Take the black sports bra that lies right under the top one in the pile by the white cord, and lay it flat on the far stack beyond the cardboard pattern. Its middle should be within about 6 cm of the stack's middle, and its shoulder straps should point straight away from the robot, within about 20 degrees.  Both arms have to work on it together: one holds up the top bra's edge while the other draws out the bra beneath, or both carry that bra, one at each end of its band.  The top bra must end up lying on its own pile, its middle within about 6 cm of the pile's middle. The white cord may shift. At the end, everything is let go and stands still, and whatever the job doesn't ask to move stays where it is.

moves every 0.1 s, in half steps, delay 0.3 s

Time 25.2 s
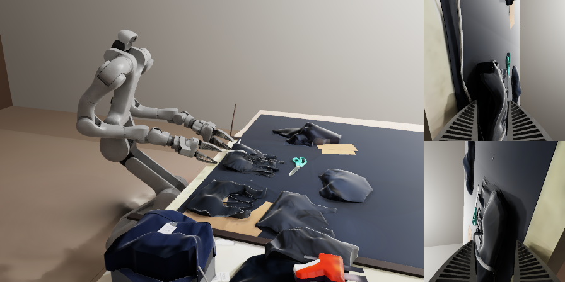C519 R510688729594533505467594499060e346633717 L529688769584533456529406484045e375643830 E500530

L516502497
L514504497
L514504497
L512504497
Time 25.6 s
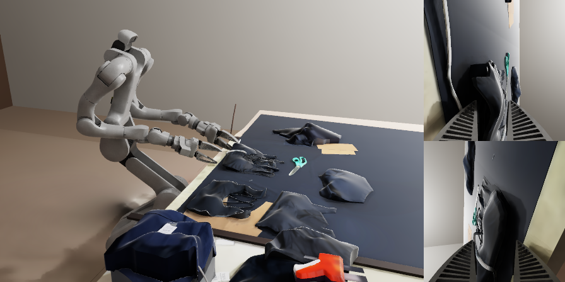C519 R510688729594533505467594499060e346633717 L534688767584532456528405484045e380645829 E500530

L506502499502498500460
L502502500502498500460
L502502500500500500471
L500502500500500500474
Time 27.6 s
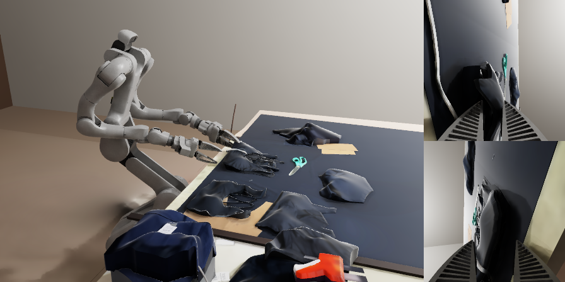C519 R510688729594533505467595499060e347633716 L536687766584532457528405484026e381646828 E500530

R513504511e514512495 L516498495e521504506
R507498505e510512479 L512496497e512502503
R502498496e505514463 L504496498e504500500
R513504511500504498500 L519494492500504496490
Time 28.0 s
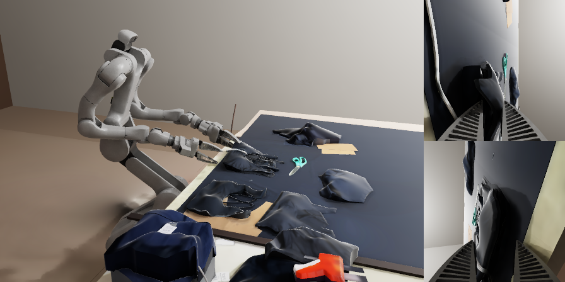C519 R511689731595532504468595500060e348635714 L537687766584532456528405484026e383646828 E500530

R513504509e518514494 L518494494e523504506
R508500503e512512481 L510494497e512502505
R502498496e507514465 L502496500e502500502
R511504505500504500500 L517496492498502498490
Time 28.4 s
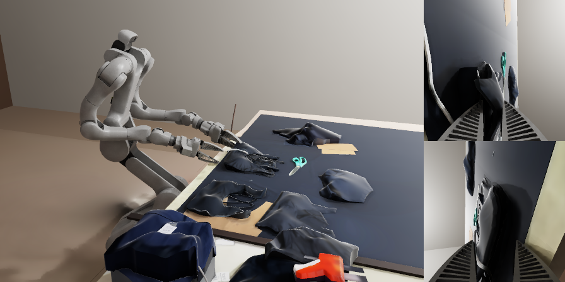C519 R513689732595531502469595500060e350637712 L539687765583531454526405484026e385646829 E500530

R510504503e517512490 L517498492e520504500
R506502501e514512479 L510496495e510502501
R512504505500504498500 L517494490500502498490
R510506503e517512492 L517494490e520504500
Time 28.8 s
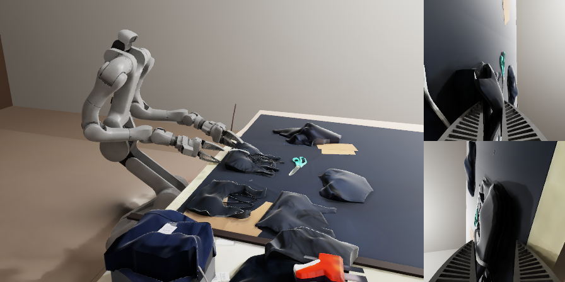C519 R514689733595530500470595501060e353639710 L541687765583530454526405484026e388647829 E500530

R504502502e514512481 L510492495e512502499
R512504499498504498500 L519496490
R512506499e519512492 L519498490e520504494
R506502499e516512480 L511496493e514502497
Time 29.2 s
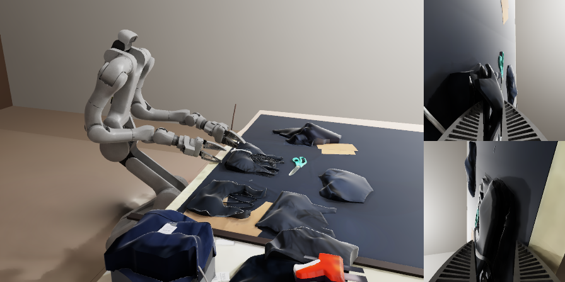C519 R516689734596529499471596502060e356641709 L543686764583530453525405484026e391647829 E500530

R512502499500504498500 L521500490
R510508497e520510494 L521500490e522504494
R512506501500506500500 L526500494502500502490
R508504497e517510490 L516502497e516502495
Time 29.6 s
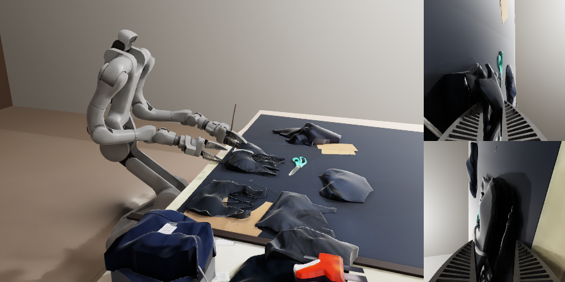C519 R518690735596528497472596502060e359643708 L546687762583530452525405484026e394648829 E500530

R510504499 L521500492
R507510493 L515508493
R501514494 L512514495502500502490
R499512494 L506518497
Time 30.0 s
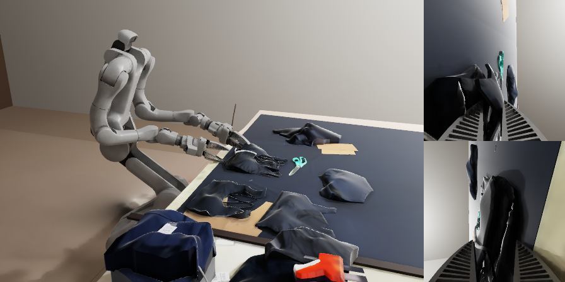C519 R521690736596528495472596503060e362644709 L550687761582531452526405484026e398648828 E500530

R499510494 L502520500
R497508494 L492518505
R497508492 L483516508
R497508492 L467514515
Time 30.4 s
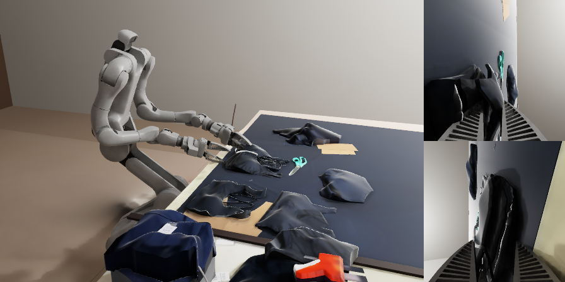C519 R521691736596528495472596503060e363644708 L552688760582530452526405484025e399649827 E500530

R497508492 L456514522
R495506494 L450514525
R495506494 L446514521
R497506494 L455514516
